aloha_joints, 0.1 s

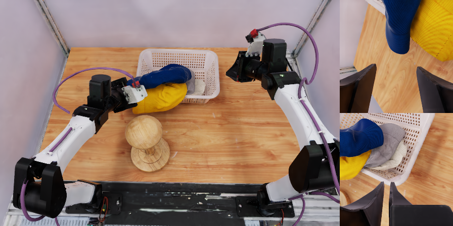R joints 8 86 78 -24 -23 8, 416 -180 250, 72 49 -49, 37 -87 -33, 10. L joints -13 73 48 -8 8 60, 380 224 173, 78 -33 -53, -62 -37 -69, 59. Camera -170 13 951, 51 3 -86, 2 -100 -2
[-0.229, 1.268, 0.839, -0.136, 0.146, 1.045, 0.69, 0.132, 1.503, 1.357, -0.415, -0.404, 0.141, 0.12]

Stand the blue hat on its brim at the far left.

[-0.229, 1.268, 0.839, -0.136, 0.146, 1.045, 0.67, 0.068, 1.388, 1.285, -0.348, -0.591, 0.312, 0.10]
